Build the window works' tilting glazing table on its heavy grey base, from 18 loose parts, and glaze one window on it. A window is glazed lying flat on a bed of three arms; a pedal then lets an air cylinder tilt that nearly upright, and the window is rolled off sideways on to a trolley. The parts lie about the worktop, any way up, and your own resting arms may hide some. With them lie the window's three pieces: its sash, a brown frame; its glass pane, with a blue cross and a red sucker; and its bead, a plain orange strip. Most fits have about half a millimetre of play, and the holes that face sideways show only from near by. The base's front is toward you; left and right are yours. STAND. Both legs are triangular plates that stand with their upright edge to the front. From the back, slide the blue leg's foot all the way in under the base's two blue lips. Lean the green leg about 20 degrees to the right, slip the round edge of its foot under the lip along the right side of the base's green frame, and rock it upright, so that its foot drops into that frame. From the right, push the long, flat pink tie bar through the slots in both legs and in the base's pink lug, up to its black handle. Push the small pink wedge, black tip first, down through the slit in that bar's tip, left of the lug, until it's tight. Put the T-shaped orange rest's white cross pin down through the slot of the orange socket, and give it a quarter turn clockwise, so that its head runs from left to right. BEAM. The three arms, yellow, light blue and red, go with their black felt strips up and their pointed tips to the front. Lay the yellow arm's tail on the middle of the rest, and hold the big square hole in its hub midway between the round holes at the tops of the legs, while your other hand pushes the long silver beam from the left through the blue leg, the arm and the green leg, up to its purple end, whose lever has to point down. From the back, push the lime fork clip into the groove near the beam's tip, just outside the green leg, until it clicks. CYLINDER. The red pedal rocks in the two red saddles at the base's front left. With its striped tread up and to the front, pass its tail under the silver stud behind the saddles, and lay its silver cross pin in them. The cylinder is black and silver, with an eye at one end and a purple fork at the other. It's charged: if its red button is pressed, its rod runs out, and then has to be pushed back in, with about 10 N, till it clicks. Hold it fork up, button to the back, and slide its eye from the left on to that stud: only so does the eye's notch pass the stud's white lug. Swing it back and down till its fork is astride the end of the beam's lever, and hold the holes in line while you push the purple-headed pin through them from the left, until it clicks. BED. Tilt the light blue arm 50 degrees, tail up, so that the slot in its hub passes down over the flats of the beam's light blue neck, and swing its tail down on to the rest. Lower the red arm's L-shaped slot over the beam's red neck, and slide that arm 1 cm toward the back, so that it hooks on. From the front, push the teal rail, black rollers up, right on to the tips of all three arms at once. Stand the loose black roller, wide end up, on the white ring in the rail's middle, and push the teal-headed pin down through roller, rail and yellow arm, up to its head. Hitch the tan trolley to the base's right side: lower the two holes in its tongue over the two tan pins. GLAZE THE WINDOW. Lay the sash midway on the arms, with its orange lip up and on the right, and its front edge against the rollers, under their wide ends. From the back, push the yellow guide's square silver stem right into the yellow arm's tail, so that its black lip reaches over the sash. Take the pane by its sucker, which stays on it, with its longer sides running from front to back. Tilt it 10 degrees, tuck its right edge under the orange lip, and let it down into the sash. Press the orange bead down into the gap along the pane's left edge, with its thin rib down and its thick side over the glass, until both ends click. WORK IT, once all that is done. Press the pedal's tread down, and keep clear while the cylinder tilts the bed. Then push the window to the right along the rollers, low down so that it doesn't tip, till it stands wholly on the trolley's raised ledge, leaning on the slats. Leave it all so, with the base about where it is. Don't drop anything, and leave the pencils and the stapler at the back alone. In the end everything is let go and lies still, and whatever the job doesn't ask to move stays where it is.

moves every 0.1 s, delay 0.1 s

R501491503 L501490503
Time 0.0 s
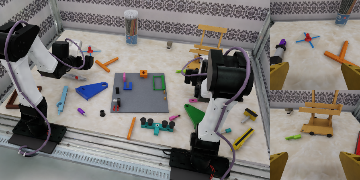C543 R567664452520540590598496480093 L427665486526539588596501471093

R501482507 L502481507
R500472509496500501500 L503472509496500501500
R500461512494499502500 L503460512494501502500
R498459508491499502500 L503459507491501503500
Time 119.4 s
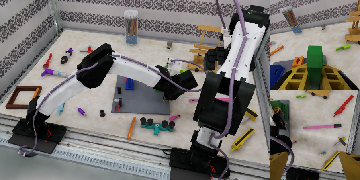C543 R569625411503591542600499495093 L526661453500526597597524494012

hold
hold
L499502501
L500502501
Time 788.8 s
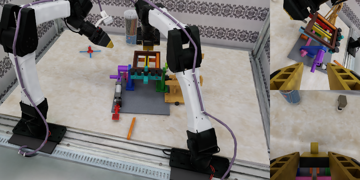C543 R509651490506586550600498492050 L468635463577562490525454415041

R496490503
R496491503
R496493502
R497498501
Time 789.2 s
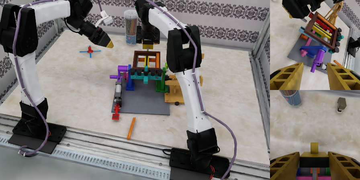C543 R508648491505585552600499493050 L468635463577562490525454415041

hold
hold
hold
hold
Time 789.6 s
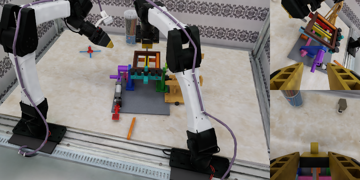C543 R507648491504585552600499493050 L468635463577562490525454415041

hold
R501500499
R501499497
R501499496
R500499495
R500499495
R501499495
R501499495
R502499495
R501496496
R500492498
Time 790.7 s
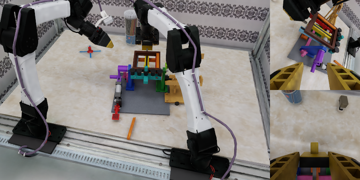C543 R507651489505586550600498493050 L468635463577562490525454415041

R500489500
R500490501
R501494502
hold
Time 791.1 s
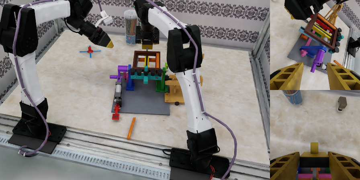C543 R507647489504585552600499493050 L468635463577562490525454415041

R500502502
R500502502
R500502502
R500502502
R500502502
R500502502
R500501502
R500502501
R500502501
